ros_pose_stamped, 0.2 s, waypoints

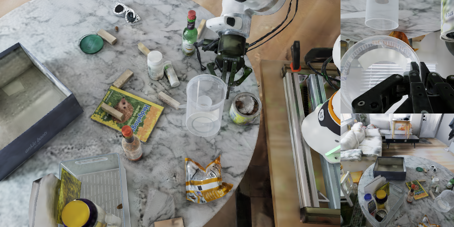R 305 -56 112, 9 91 -41, -100 10 0, 5. Camera 428 365 816, 3 -45 -89, -100 -7 0
pose: {position: {x: 0.3046, y: -0.0556, z: 0.1123}, orientation: {x: -0.566, y: 0.622, z: 0.363, w: 0.402}}
gripper: {position: 0.0052}

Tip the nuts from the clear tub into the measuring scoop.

pose: {position: {x: 0.3038, y: -0.0566, z: 0.1117}, orientation: {x: -0.572, y: 0.624, z: 0.360, w: 0.391}}
gripper: {position: 0.0000}
